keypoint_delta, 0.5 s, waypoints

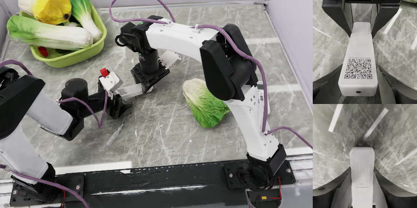R -41 682 451, 6 100 6, 60 1 -80, 35. L -104 681 405, 76 30 57, 60 0 -80, 58. Camera 715, 0 87 49, 100 0 0

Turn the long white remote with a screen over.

R500511500511501499505499506 L500500500503500496497500504
